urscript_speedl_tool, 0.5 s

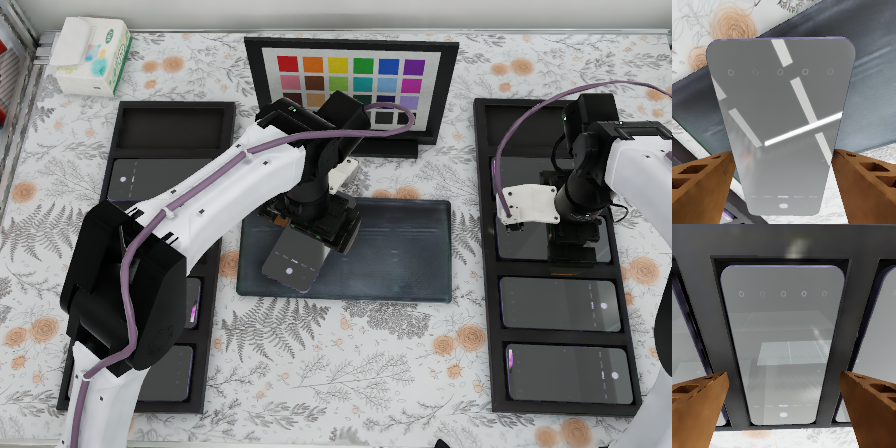R 303 822 367, 0 100 3, 4 -3 100, 88. L -52 797 360, -1 100 0, 90 1 -44, 75. Camera 863, -2 91 42, 100 2 0

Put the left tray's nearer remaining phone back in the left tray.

speedl(in_tool([0.000, 0.000, 0.000, 0.00, 0.00, 0.00]), a=5) # right
rq_move(24) # right
speedl(in_tool([-0.053, -0.094, -0.005, 0.00, -0.02, 0.50]), a=5) # left
rq_move(91) # left
